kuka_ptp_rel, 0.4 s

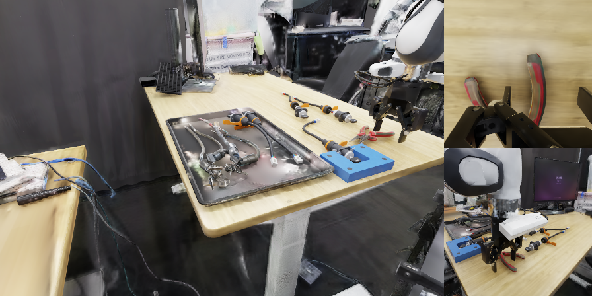R joints -48 16 11 -144 -8 158 -102, 374 -261 16, 0 1 -100, -95 32 1, 75. Camera 206 534 346, 66 -58 -48, -67 -74 -3

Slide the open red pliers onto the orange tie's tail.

PTP_REL {A1 -0.18, A2 0.09, A3 0.21, A4 0.07, A5 -0.23, A6 0.00, A7 0.22}
GRIP(74.6)
